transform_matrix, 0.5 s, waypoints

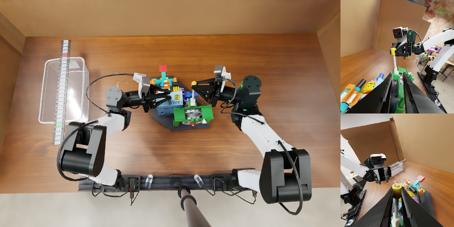R 341 -76 247, 33 94 -6, 87 -33 -36, 17. L 315 31 229, 9 -99 6, -95 -7 30, 23. Camera 29 18 894, 30 0 -95, -1 -100 -1
right matrix: 0.356 0.875 0.329 0.341 -0.068 -0.327 0.943 -0.076 0.932 -0.358 -0.057 0.247; gripper: 0.017
left matrix: 0.298 -0.951 0.088 0.315 0.084 -0.066 -0.994 0.031 0.951 0.304 0.060 0.229; gripper: 0.023

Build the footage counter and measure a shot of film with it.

right matrix: 0.363 0.872 0.328 0.331 -0.070 -0.325 0.943 -0.077 0.929 -0.366 -0.057 0.221; gripper: 0.002
left matrix: 0.291 -0.952 0.097 0.315 0.086 -0.075 -0.994 0.031 0.953 0.297 0.060 0.228; gripper: 0.024
